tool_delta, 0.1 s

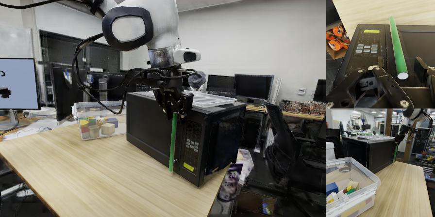R 47 145 474, 22 95 21, -69 0 72, 50. Camera 363, 1 23 97, 100 -6 0

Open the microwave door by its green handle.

R499502500500500500501
